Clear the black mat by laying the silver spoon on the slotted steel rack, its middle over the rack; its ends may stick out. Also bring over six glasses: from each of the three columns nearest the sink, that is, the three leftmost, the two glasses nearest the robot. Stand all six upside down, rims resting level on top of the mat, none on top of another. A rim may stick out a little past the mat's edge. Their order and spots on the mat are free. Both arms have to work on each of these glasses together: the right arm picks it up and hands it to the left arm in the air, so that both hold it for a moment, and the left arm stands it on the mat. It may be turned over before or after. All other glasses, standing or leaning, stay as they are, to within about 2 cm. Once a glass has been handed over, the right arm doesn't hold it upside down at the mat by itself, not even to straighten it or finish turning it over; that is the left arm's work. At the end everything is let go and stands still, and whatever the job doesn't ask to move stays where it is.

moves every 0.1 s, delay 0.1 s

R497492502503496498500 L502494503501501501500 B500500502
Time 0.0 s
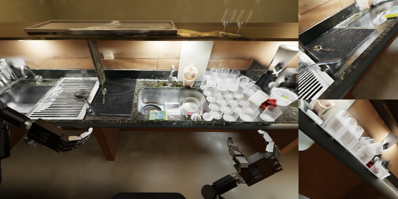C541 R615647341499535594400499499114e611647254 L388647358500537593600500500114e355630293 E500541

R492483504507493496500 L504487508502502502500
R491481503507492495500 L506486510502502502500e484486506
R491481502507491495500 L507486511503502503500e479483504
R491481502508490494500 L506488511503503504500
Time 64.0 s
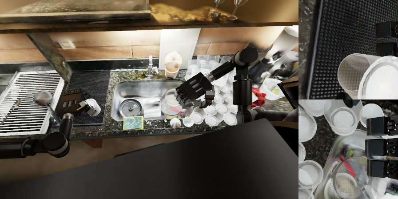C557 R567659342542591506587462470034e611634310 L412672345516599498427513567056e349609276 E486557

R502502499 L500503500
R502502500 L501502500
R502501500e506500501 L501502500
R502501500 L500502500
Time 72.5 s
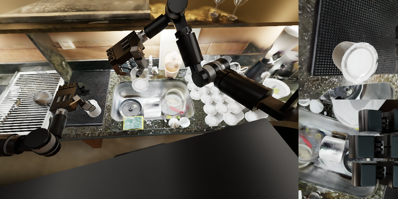C557 R485615357544590498585458467000e555597339 L417655344529596499431521569101e344603277 E486557

L524477501503505483500
L524478501502505483500
L524477501501504484514
L525477501501504483514
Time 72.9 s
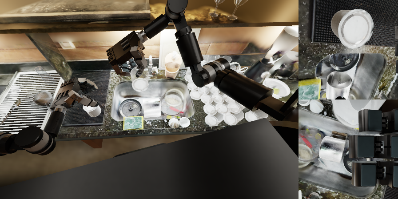C557 R485615357544590498585458467000e555597339 L427645345553585499444536575106e342601276 E486557

L526477501501505482500
L525478501500505483500
L525478501500505483500
L526477501500505483500
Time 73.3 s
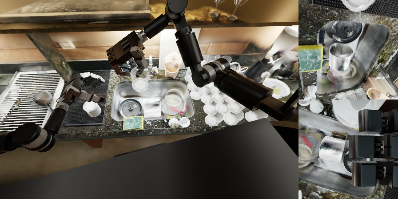C557 R485615357544590498585458467000e555597339 L439635345574567495461548578114e342601277 E486557

L526478501499505483500e506499507
L526478501499505483500e507500508
L519486501499505483500
L512494500498505483500
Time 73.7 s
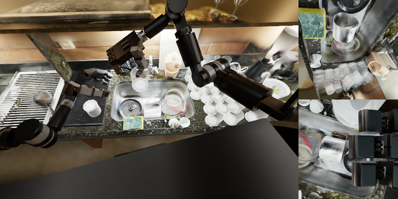C557 R485615357544590498585458467000e555597339 L449625345589545489482557580114e344602278 E486557

L510501500498505484500
L510503500498505484500
L509505500497505485500
L509505500497505485500
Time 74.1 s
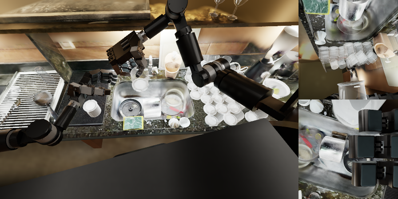C557 R485615357544590498585458467000e555597339 L453625346596520481503562578114e345605276 E486557

L509505500497505485500
L510505500497505485500
L510504499496505484500
L510504499496505485500
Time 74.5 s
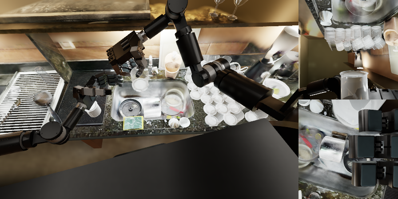C557 R485615357544590498585458467000e555597339 L457626346596494473524563574114e348610274 E486557

L510505499496505485500
L510505500495505485500
L510505499495505485500
L510505499495505485500
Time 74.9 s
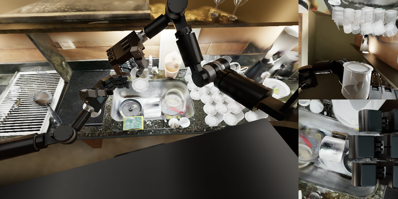C557 R485615357544590498585458467000e555597339 L461628346589469468545559567114e354616272 E486557

L511505499494505486500
L511504500494505486500
L511504500494505485500
L511504499494505485500
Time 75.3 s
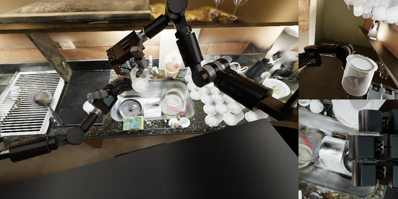C557 R485615357544590498585458467000e555597339 L465630347576445466563552557114e362621271 E486557

L510504499493505486500
L511504499493505486500
L511504499493505486500
L511505499493506487500
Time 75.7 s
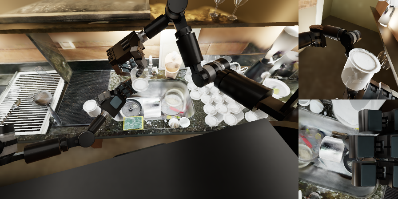C557 R485615357544590498585458467000e555597339 L468631347559426468578541547114e371625271 E486557

L511504499492506486500
L512503499492505486500
L511503499492505487500
L511503499492505487500
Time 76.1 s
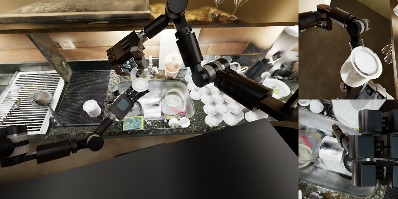C557 R485615357544590498585458467000e555597339 L473633347538411475589528535114e379627271 E486557

L511503499491505487500
L511502498491505487500
L510502499491505487500
L511502499491505488500
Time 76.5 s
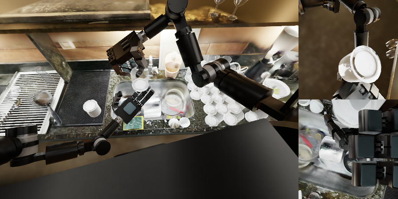C557 R485615357544590498585458467000e555597339 L477635347517402487596513525114e386628271 E486557

L507501499495503494500
L506499499495503494500
L507498501492504490500
L507498500494503493500
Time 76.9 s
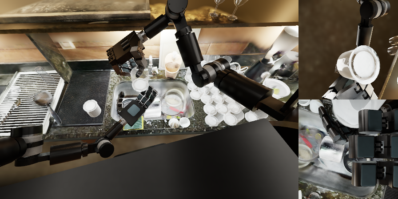C557 R485615357544590498585458467000e555597339 L479636347503400497598502519114e390628272 E486557

L516491499494503494500
L526484500492504491500
L516489501495502494500
L504497500
